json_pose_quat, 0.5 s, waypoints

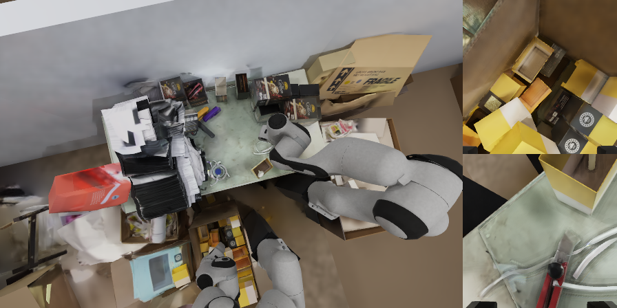R 360 -230 139, -31 -4 -95, 88 37 -31, 57. L 213 449 -22, -1 0 -100, 5 -100 0, 74. Camera 448 41 1137, 6 -7 -100, -74 -68 1
{"right": {"position": [0.360, -0.230, 0.139], "rotation": [0.120, -0.549, -0.820, 0.106], "gripper": 0.057}, "left": {"position": [0.213, 0.449, -0.022], "rotation": [0.002, -1.000, -0.026, 0.003], "gripper": 0.074}}

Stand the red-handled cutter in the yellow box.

{"right": {"position": [0.344, -0.265, 0.120], "rotation": [-0.011, -0.644, -0.761, 0.080], "gripper": 0.058}, "left": {"position": [0.213, 0.450, -0.022], "rotation": [0.002, -1.000, -0.025, 0.003]}}
